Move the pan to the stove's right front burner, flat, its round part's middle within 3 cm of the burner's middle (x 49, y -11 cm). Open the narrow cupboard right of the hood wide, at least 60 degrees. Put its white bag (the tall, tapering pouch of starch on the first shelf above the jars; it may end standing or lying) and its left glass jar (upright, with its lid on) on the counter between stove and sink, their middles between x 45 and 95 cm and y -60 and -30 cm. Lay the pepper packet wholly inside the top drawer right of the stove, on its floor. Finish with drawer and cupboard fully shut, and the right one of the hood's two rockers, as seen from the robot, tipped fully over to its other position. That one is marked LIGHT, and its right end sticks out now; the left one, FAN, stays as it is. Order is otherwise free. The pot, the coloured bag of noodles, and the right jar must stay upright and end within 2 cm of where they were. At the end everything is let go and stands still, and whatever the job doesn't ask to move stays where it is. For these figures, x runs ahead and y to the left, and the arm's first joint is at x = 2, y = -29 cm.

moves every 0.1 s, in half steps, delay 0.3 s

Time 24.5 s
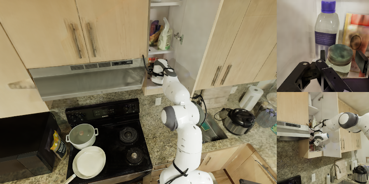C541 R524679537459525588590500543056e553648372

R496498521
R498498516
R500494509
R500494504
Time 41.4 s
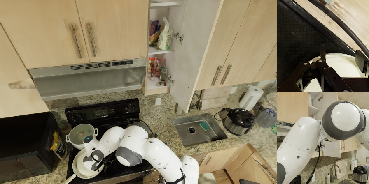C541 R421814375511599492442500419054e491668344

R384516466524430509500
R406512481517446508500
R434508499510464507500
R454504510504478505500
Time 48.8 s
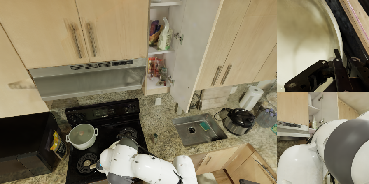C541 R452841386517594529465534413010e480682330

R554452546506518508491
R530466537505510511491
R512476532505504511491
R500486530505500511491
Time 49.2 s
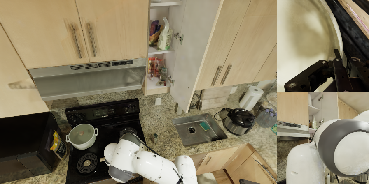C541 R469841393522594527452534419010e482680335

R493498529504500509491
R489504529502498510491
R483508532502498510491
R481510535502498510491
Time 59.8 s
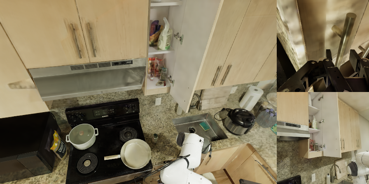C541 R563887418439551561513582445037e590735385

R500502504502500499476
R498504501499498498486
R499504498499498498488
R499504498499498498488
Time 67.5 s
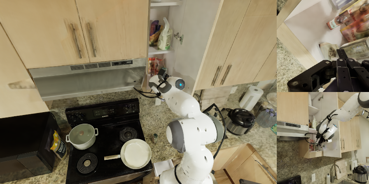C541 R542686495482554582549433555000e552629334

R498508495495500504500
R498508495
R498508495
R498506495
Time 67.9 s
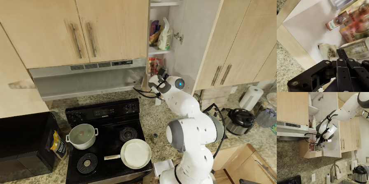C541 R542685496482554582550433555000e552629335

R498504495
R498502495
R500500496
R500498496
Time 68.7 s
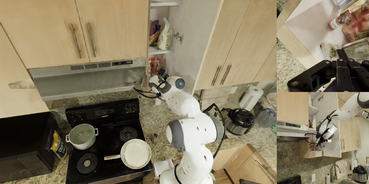C541 R542686496481555581551435556000e552629335

R500498496
hold
hold
hold
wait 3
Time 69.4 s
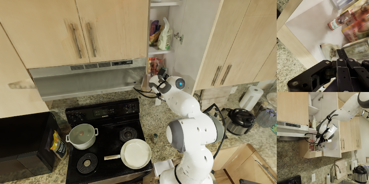C541 R541686495481555581551435556000e552629334

hold
R503508525501504502500
R507518550501506502500
R513532584503510503500
R517540615504512505500
R521544631506516504500
R520544633506516504500
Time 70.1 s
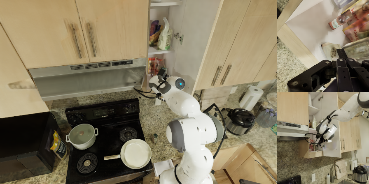C541 R542687496481556581551435557000e552629336

R516542613506514504500
R510536590508512503500
R506534567507508501500
R503534551507506501500
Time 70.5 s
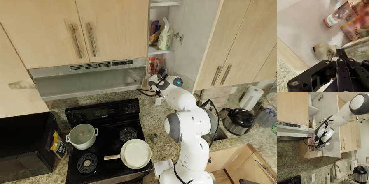C541 R544694508483556581554436555000e552633348

R503532540507506501500
R505532535507506501500
R505522531506504499500
R505520526
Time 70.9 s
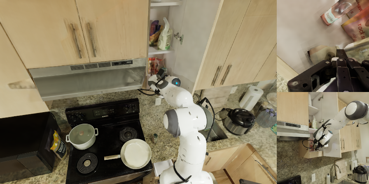C541 R545700515485555582556437553000e553637356

R506518524
R505518522
R507518521
R507518521
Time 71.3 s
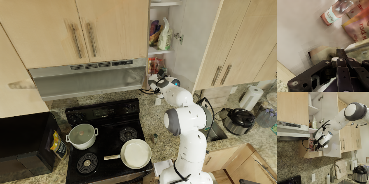C541 R545701516485554583556436553000e553638358

R506518519
R504518514
R503516507
R503516503
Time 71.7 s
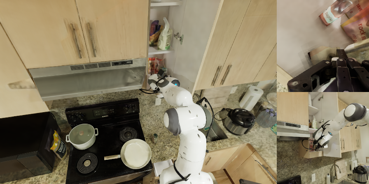C541 R545701518485553583556435551000e554639359

R504514500
R504514498
R495514485497498499500
R485514472497494499500
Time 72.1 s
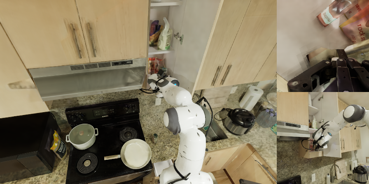C541 R545702519486552584557435550000e554640361

R475514459497490499500
R467514447496488500500
R461514438496486500500
R458514431494484501500
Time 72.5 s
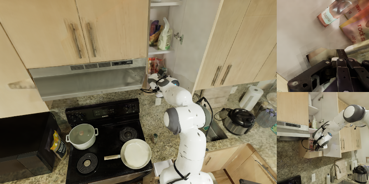C541 R545702519485552584556434550000e554640361

R458514425493482499500
R459512422493482499500
R461512423493482499500
R465512426493484499500
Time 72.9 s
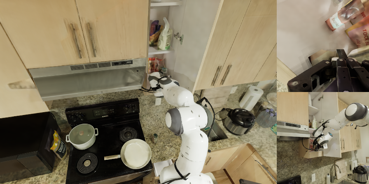C541 R541702515481551584554434552000e555639359

R473510440494488501500
R482510451496490500500
R488510459496492500500
R491510465496494500500
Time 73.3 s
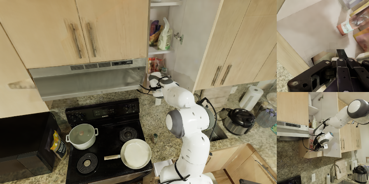C541 R536702510477552582551434556000e555636355

R492510467496494500500
R492508468496494500500
R493508470496496500500
R495508474496496500500
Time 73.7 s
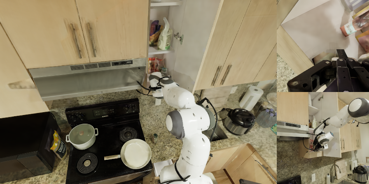C541 R535702508476552582550434556000e555635353

R497508479
R500508485
R500508491
R502508495
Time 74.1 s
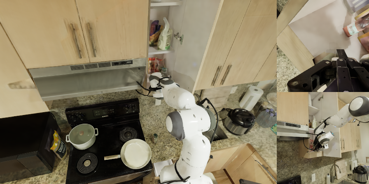C541 R535702505474552581548434558000e554635351

R501508497
R502508499
R502490495
R503472492
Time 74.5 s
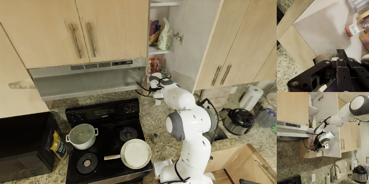C541 R534702504474553581548434559000e554634349

R505464482503494497500
R507458477507490490500
R511454471514482483500
R513454466521478478500
R515454465523474474500
R515456465524474472500
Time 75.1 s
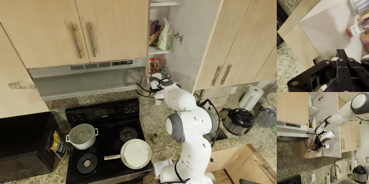C541 R534701501472554580544433560000e553633346

R516462467526478471514
R517468468526482471512
R520474471526486471521
R521476473526488471511
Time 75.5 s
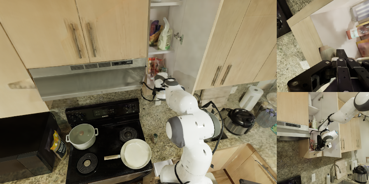C541 R536699495468550581527423558001e552630340

R522476475526490471521
R522478477526490471512
R522476477526490471522
R522478477526490471513
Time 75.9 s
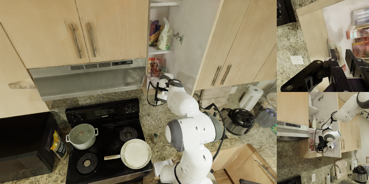C541 R538699490469545584511415551023e551629335

R520476482522492475516
R516476486519492478508
R511474495514496487505
R507472501510498493500
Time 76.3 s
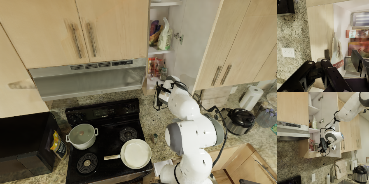C541 R541700485470540587497409541044e550628331

R505472506507498497500
R504472509505500498500
R504474509
R504474509
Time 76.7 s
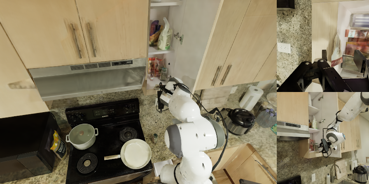C541 R542700483471538588490408537051e549628328

R502478510
R500482511
R498490510
R499496507
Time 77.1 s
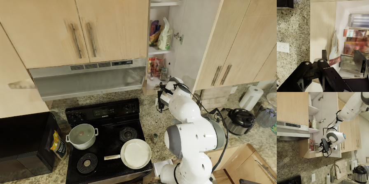C541 R543698483471537588489407536051e549628327

R498500505
R498504505
R498506505
R500506504
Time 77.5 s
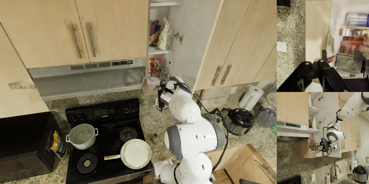C541 R543696483471536589489407534051e549628327

R502506504
R502504504
R501502502
hold
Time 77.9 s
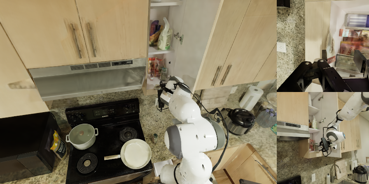C541 R542696484471536589489407534051e549628327

hold
hold
hold
R503518507502502499500
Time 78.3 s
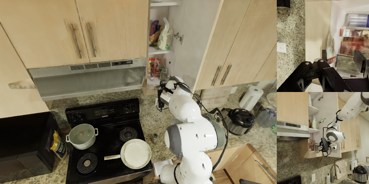C541 R542696484471536589489407534051e550628328

R506534517503504501500
R505540531
R504538542503504501500
R500524553
R499514557
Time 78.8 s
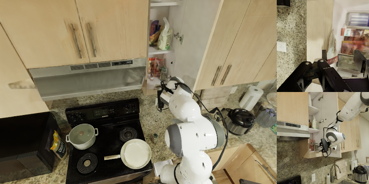C541 R542699485472535589490406534051e550628330

R499508555
R496504550
R494502536
R495500522
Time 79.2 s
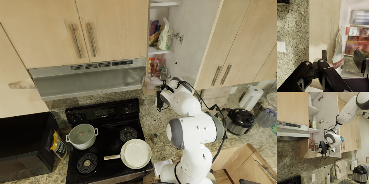C541 R543703491473534590490406533051e553629337

R496498511
R497496503
R498496501
hold
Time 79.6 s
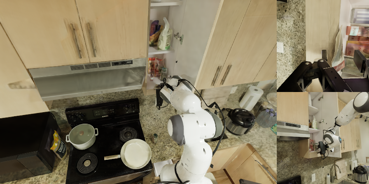C541 R542704496473534590490406533051e555631342

R500498500500500500460
R503500501500500500460
R503500501500500500460
R503502503500500500462
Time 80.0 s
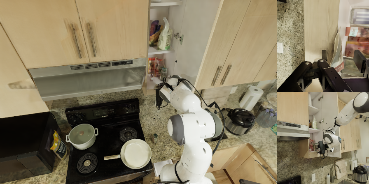C541 R541703496473534590490406533050e555631342

R501502502500500500472
R501500502500500500482
R500504500500500500491
R499510498497500499491
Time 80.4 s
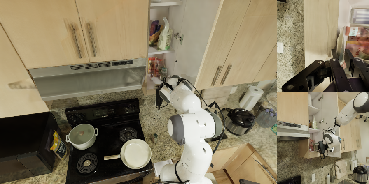C541 R542703496473534590490406533014e555631342

R499510498497500499491
R499510498
R499510498
R499510498
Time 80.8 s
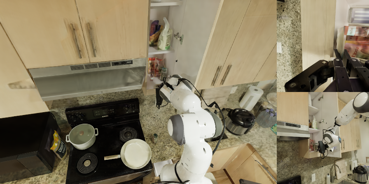C541 R542702497473534590490406532009e554631342

R498500481
R496492462497498499491
R488496429495492498491
R478502396492486497491
R464516352488478497491
R454532315483472497492
R457568296480464496492
R464600286478460495492
R474640290476456495491
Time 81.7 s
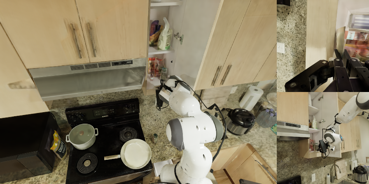C541 R540701488470537588486407534008e552629334

R482654302476456495494
R486634327482456499494
R489616343487454499494
R493612356490456498494
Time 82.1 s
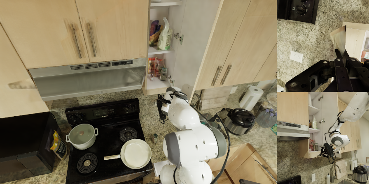C541 R536716463458548577473412540006e547627319

R497616366490458498494
R506624381492460497494
R514634395492464497494
R524642412492468497494
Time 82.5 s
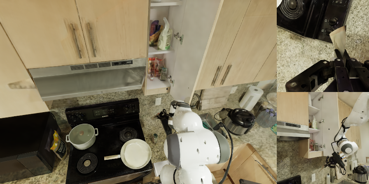C541 R537739441446557562460418541006e548627317

R529648423492470497494
R533652432492472497494
R536656438492472497494
R540658447492474497494
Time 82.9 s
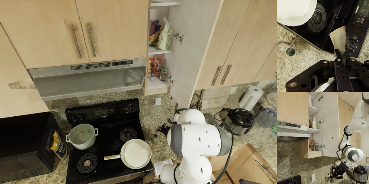C541 R541762425441565549448424539006e553628327

R546664451493476494494
R547670453492476493494
R545674454492476493494
R539678456492478493494
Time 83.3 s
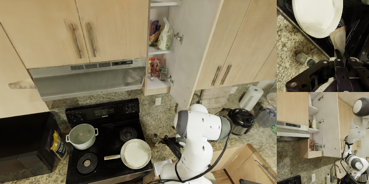C541 R546786413439570538440428535006e564634347

R538680459495478494494
R531682462495480494494
R528684465497482493494
R523670472499486492494
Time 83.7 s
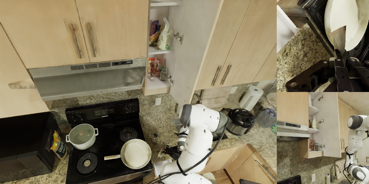C541 R552811404439574528432433531006e576649367

R519654478499488492494
R517618488499492494494
R516586497499494494494
R517548508502498495494
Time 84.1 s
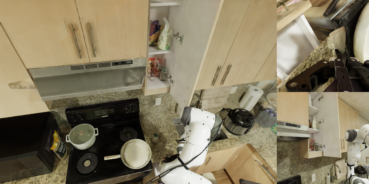C541 R555836397439577520427436525006e584670382

R515520515
R515502515
R515492515
R515490513
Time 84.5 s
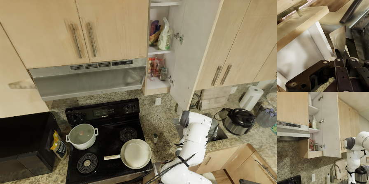C541 R555850394440578516426437523006e586684388

R511488510
R505488506
R500486504
R497488503
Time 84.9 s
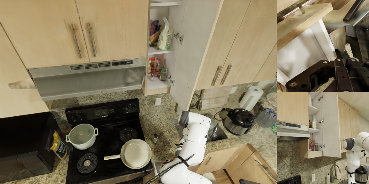C541 R556852395441579517425439523006e586685389

R496490500
R496492495
R496494495
R497496497
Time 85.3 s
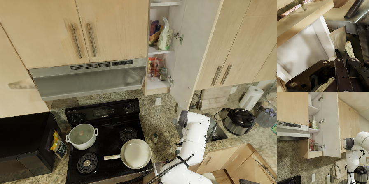C541 R557851396442580517424439523006e584684389

hold
hold
hold
hold
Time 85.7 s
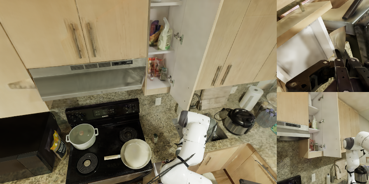C541 R557850396441579518424439523006e584684389

R501524502
R502546504
R502574504
R502596505
R501610506
R500614509
R497610517
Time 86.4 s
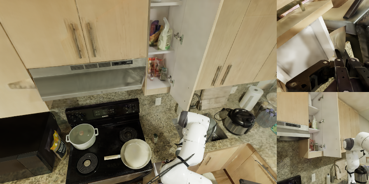C541 R557853396441579518425438523006e585686389

R496602526
R495594528
R495588528
R496582521
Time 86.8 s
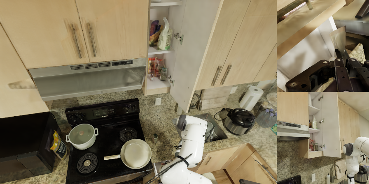C541 R556864398441578518425438524006e585697392

R498580514
R499576507
R499572503
R500558500
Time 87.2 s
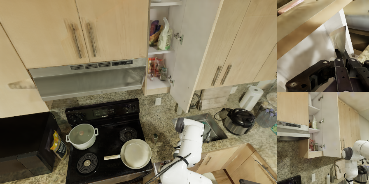C541 R556873402441578518425438522006e584706393

R499546498
R500534496
R500528496
R504532494495496494518
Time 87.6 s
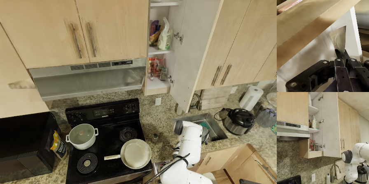C541 R556878403441578519425438522006e583712393

R507538492492494486518
R509542491491490480517
R511544491491488475508
R513544490490488474500
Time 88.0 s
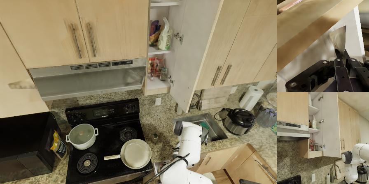C541 R556880403441579518424439522011e582713393

R516544491490488474500
R523540488493488475500
R527536486493486475500
R533530485495484478500
